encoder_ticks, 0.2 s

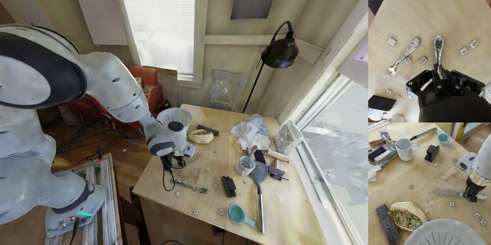R joints -3 25 -1 -141 3 167 -2, 472 -29 27, 2 1 -100, 4 100 1, 15. Camera 330 -358 709, 35 64 -68, 87 -49 -2
2017,2337,2035,446,2077,3947,2022,15

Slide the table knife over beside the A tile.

2045,2377,2012,509,2081,3906,2079,0
